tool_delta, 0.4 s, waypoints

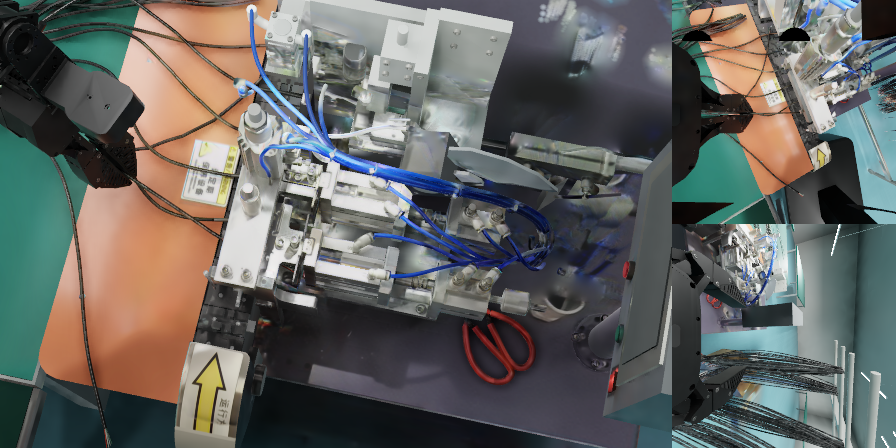R 295 891 -31, 33 25 91, 94 0 -33, 108. L -219 1062 367, 26 96 -12, -56 5 -83, 3. Camera 1114, 0 96 28, 100 0 0

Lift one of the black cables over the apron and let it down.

L486514493497500509497
